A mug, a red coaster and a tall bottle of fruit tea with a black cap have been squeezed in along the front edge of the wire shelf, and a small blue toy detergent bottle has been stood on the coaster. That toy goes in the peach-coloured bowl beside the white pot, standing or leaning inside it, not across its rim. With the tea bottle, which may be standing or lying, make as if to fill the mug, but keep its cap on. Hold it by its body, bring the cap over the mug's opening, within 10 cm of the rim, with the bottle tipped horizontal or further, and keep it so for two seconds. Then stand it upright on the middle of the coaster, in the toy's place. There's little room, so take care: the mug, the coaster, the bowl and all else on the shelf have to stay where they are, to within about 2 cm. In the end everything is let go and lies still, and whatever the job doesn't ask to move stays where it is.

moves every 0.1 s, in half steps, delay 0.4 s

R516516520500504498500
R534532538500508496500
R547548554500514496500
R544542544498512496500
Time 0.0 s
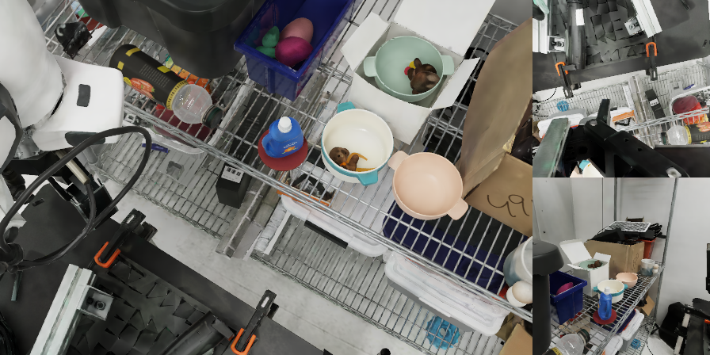C568 R448672319497600498427500568088e402601211

R548544548498514494500
R553542554498514492500
R559542563498516490500
R548530550498512492500
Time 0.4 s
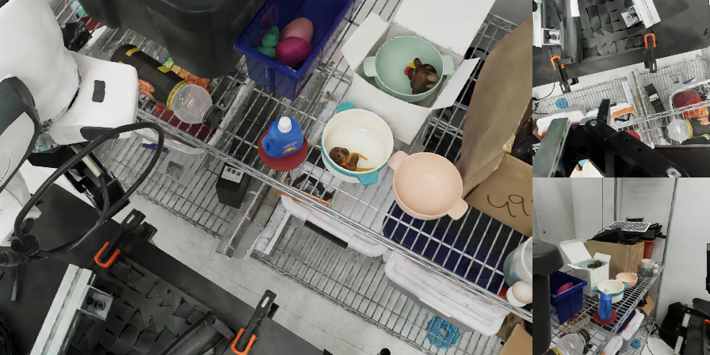C568 R452675323497600499429499570088e404598215

R549530554498514494500
R555532561498514494500
R563536567498516492500
R551528554498512494500
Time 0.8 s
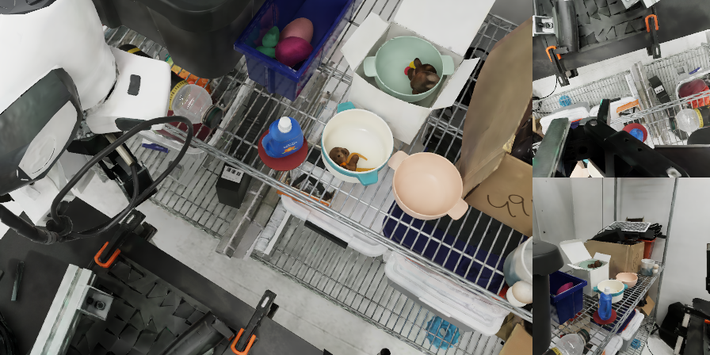C568 R459684331500600500434500575088e408593225

R553532556498512494500
R557532563498514494500
R563536569500516492500
R549528556498512494500
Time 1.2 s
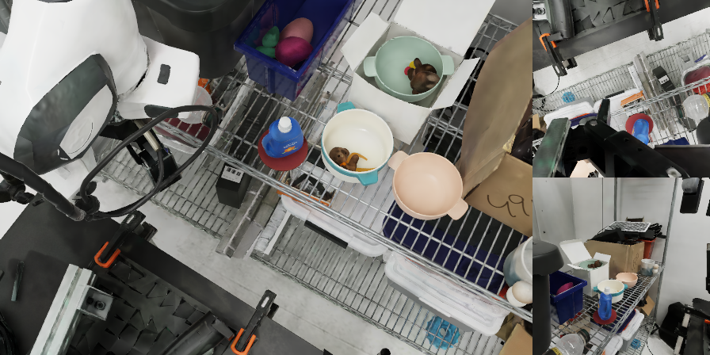C568 R466689338501600500438501579088e413590234

R551534556498512496500
R555536561500514496500
R563540569500514494500
R551532554500512496500
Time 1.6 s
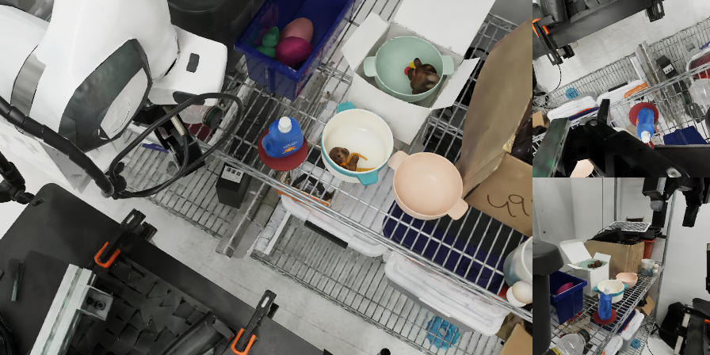C568 R472694345503600501442501582088e418588243

R551538556500512496500
R555540561500512496500
R561546567502514494500
R547536554500512496500
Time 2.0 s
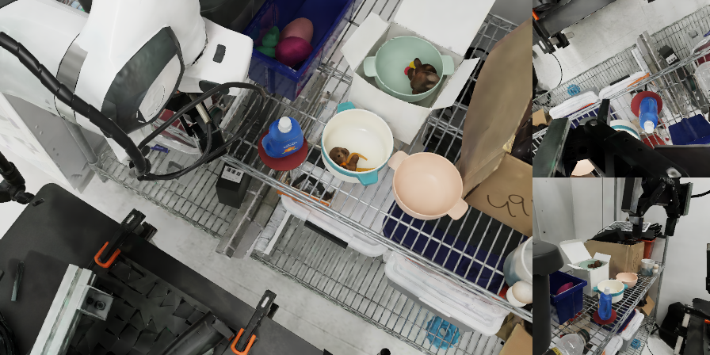C568 R479699351505600501447502585088e425587253

R549542556500512496500
R551546558502512496500
R559552565502512496500
R548542550502510498500
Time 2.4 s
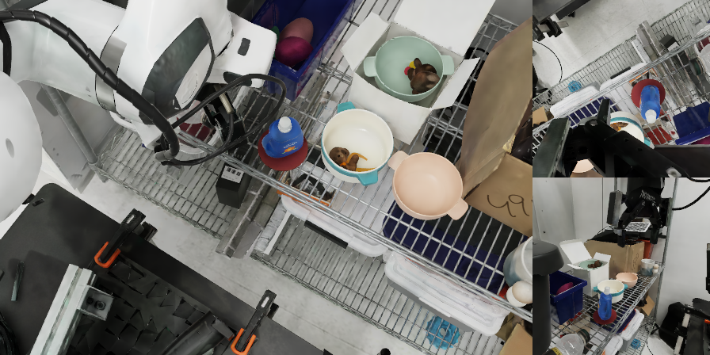C568 R487706359506600501452502588088e434588262

R550548550502512498500
R554552552502512498500
R555556555502512496500
R550548546502510498500
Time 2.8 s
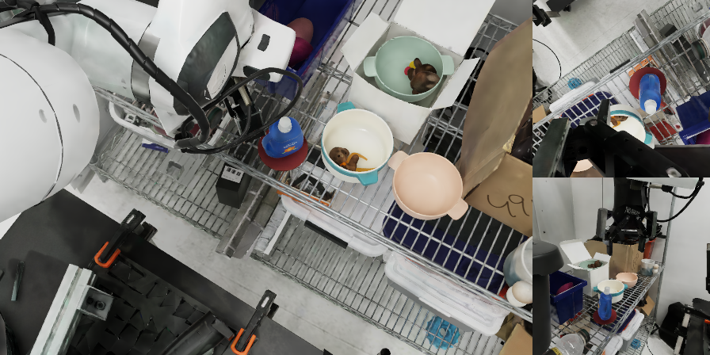C568 R493713366507600502456502590088e442591270

R544548540502510498500
R538542534502508498500
R534536530502508496500
R530530528502506496500
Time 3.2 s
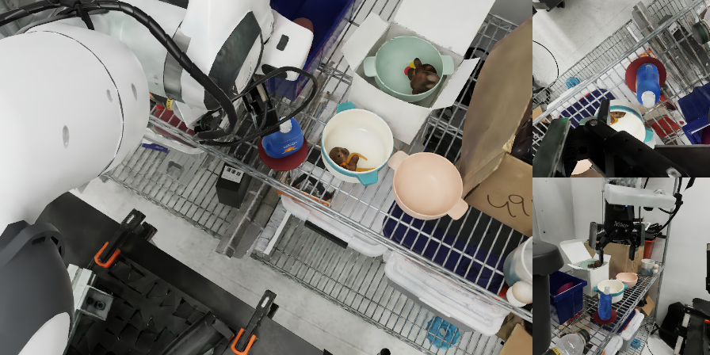C568 R498720371508600502460501591088e448595277

R526524524502506496500
R524518522500504496500
R522516520
R520514520500504496500
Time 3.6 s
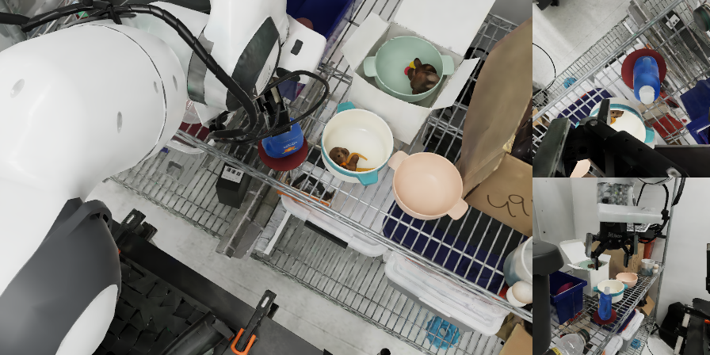C568 R502727374507600503463500593088e453599282

R520514518502504496500
R518514518502506496500
R516510514
R514504512
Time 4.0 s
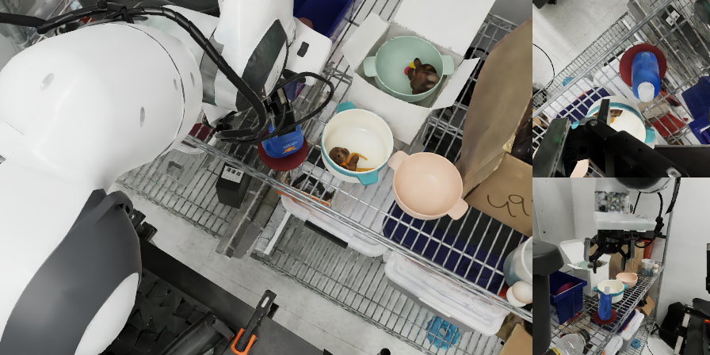C568 R504730376508600503464500593088e456601285

R512500510
R510498510
R510498508
R510498508
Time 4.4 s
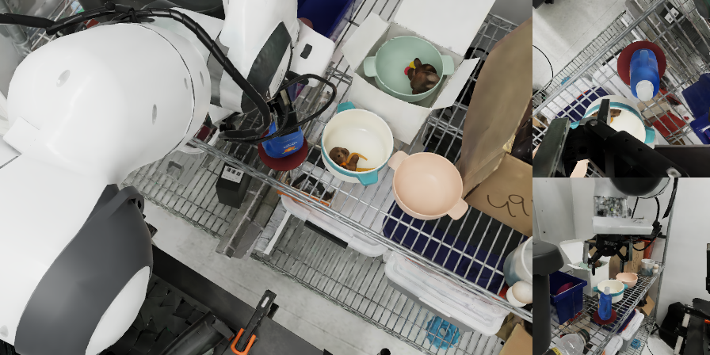C568 R505733378508600503465499594088e457602286

R508498506
R506500504
hold
hold
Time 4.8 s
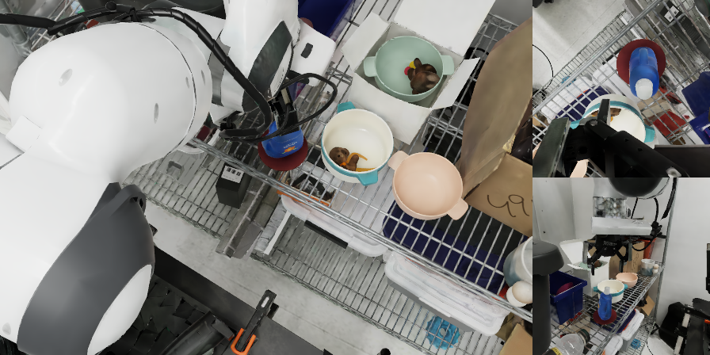C568 R506733378508600503466500594088e457603287

hold
hold
hold
R500528500500494500489
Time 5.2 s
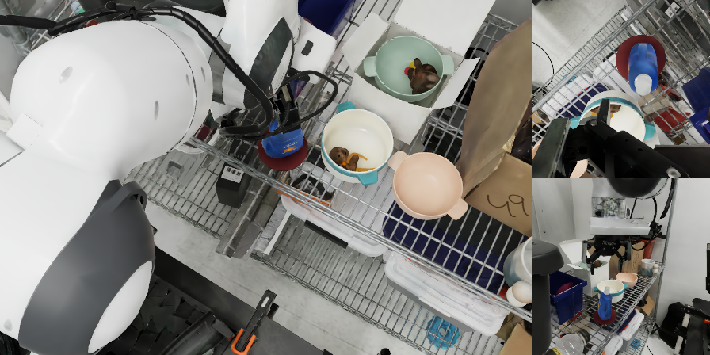C568 R507732379509599503466500594088e458603287

R502558500498490502489
R502568498498490502492
R506582498498490502500
R508584502500490502500
R508560504500492502500
R508556506500494502500
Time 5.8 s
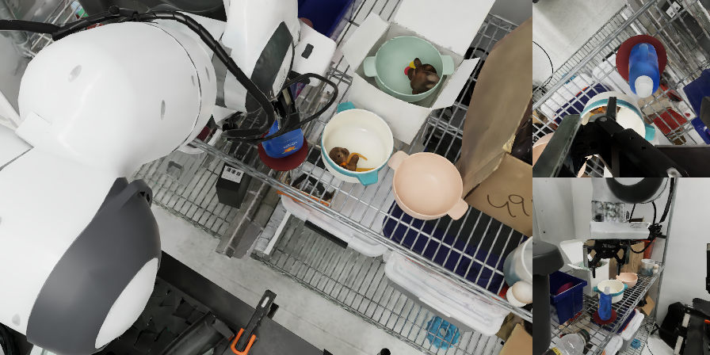C568 R507736379510599503465500594076e459604289

R508550506
R508546506
R506534504
R506530504
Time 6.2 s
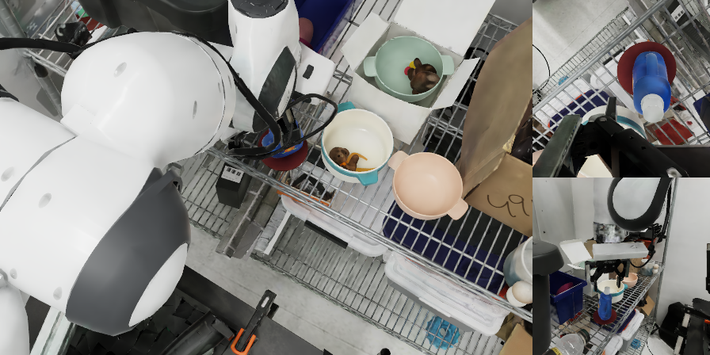C568 R507748378509600503463500593077e463610293

R506524504
R506522504
R504522504
R504520502
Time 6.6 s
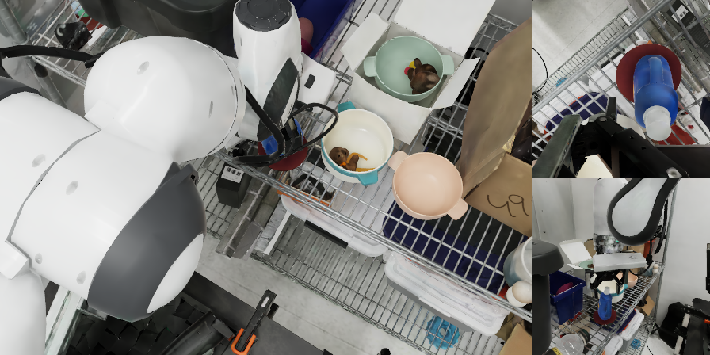C568 R508755378508600503462500593077e465614296

R504520502
R504520502
R504516502
R504510502500498500460
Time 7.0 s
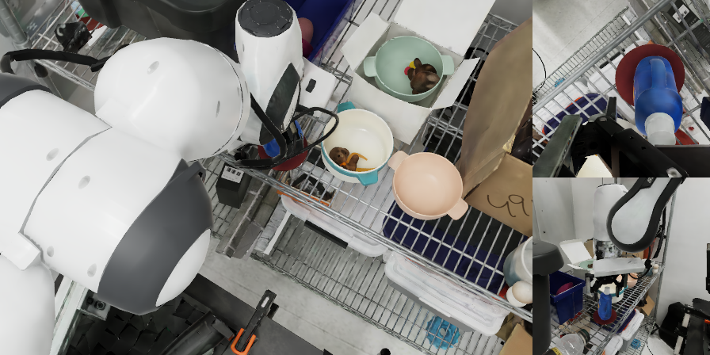C568 R508758379508600503462500593077e466616298

R502504502500498500460
R502500502500498500460
R502498500500498500460
R502498500500498500460
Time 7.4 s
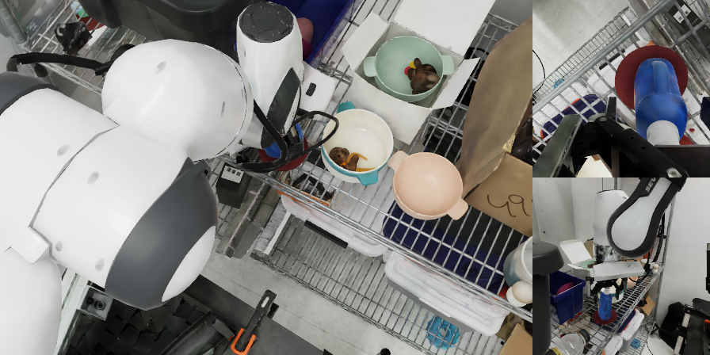C568 R509761379508600503462500592075e467618299

R502500498500498500460
R502500496500498500460
R502500496500498500460
R502500496500498500460
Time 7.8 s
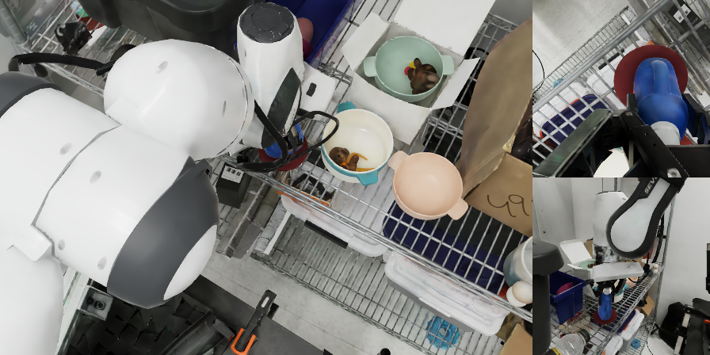C568 R509761379508600503462500592040e467618299

R502500496
R502500496
R502500496
R500500496
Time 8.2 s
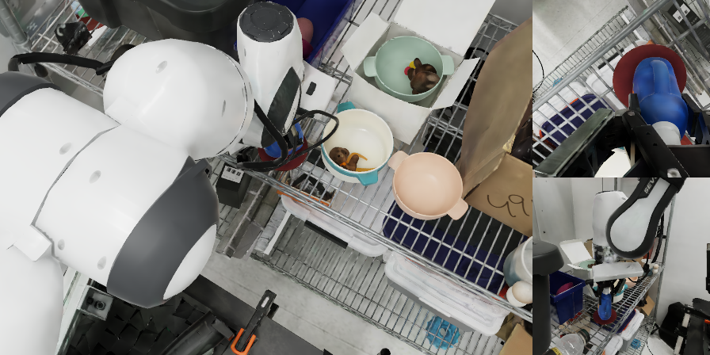C568 R509761380508600503462500592040e467618299

hold
hold
R500500496
R500500496
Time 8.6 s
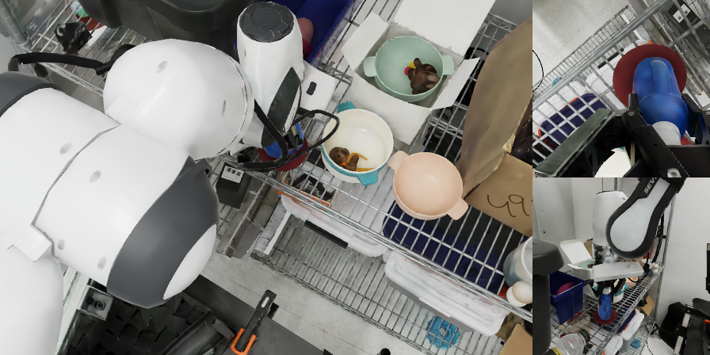C568 R509761380508600503461500592040e467618299

R500500496
R500500496
R500500496
R500500496
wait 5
R500458492
R502416488
R510376478498506504490
R510346472498508506490
R528350464498512508490
R546366458500512508490
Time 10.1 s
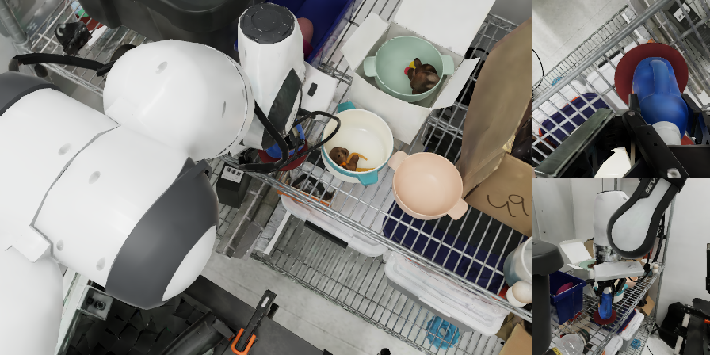C568 R510760379509600504461500592040e467617298

R558410461500512506490
R564448471502510506490
R564476481502510506490
R540488500502506506490
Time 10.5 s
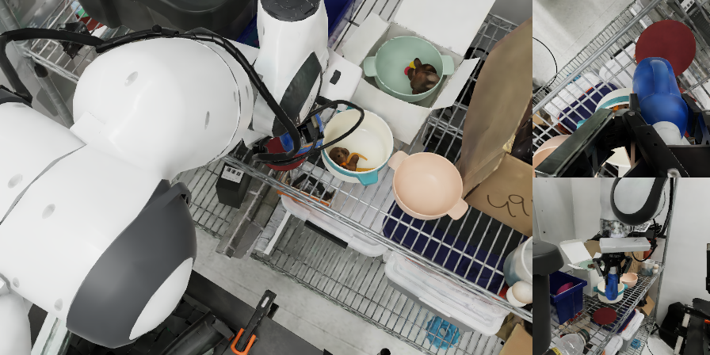C568 R518742373509600502466502594040e464609291

R544494508502506504490
R554500512502506504490
R568504511502506504490
R554504514502504504490
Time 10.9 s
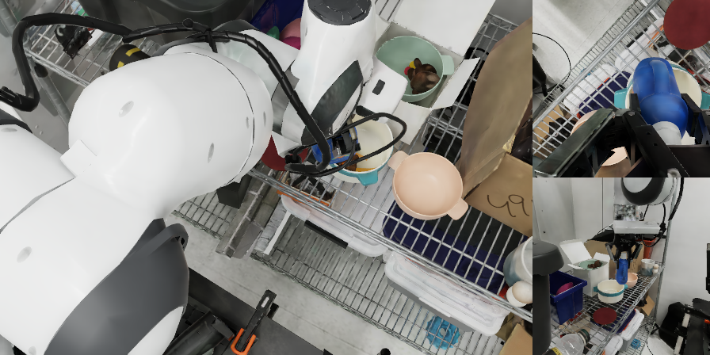C568 R531734363509600501473502596040e465605284

R560508515502504504490
R564510515502504504490
R574510513502506504490
R556508519502504504490
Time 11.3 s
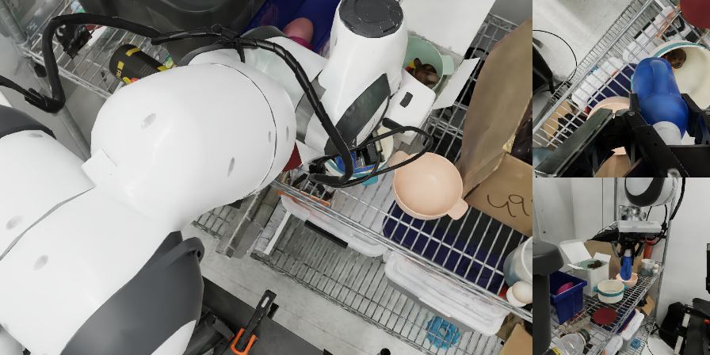C568 R541734360510600500477502597040e468607284

R560512517504504504490
R564516517504504504490
R574518513504504504490
R576534513504504504490
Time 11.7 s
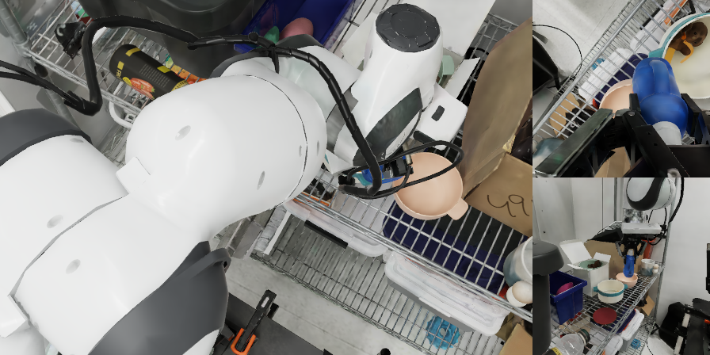C568 R550736357510599500480502598040e472610284

R574550515504504504490
R550562526504502506490
R532568538504500506490
R514548546504500504490
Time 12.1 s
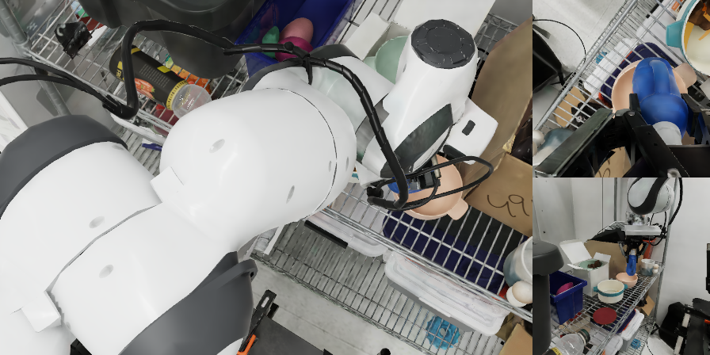C568 R560738353511599500483502598040e476614285

R510542550506498502490
R508536550506498502490
R508534548506498500490
R506524546506498500490
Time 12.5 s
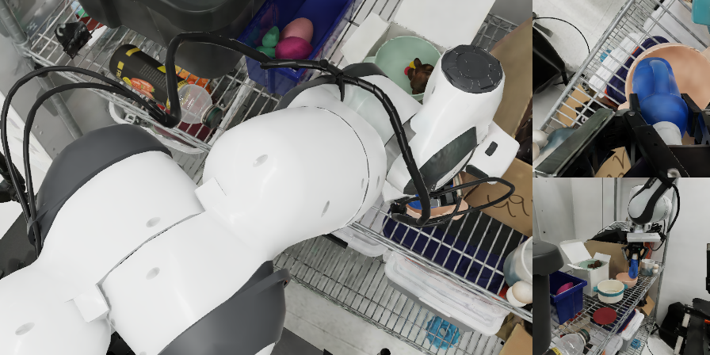C568 R568747350510600499484503599040e482621286

R506522544506500500490
R506520544
R506518542
R506520542
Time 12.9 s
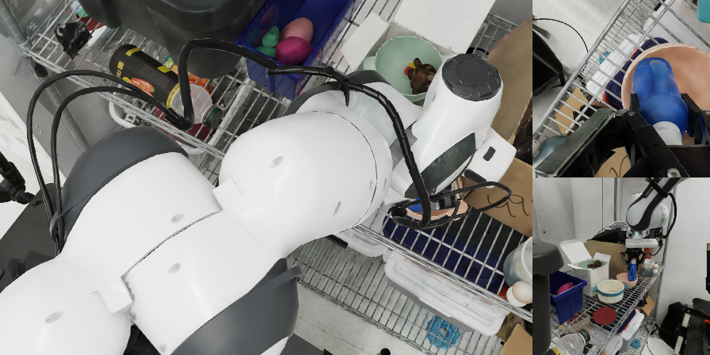C568 R568753351509600499484503599040e485625288

R504520542
R504520542
R504516542
R504508542
